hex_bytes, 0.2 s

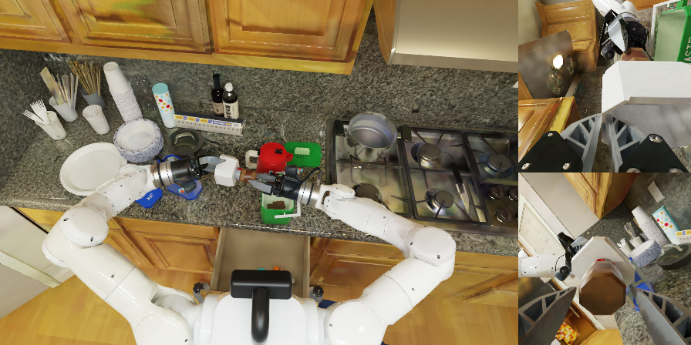R -9 897 571, -96 -4 28, 19 62 76, 59. L -111 844 601, 97 -5 24, 2 99 11, 3. Camera 1113, 1 83 55, 100 -1 0

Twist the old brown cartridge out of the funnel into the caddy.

80980484D8008008003C8800800800800800800FFF
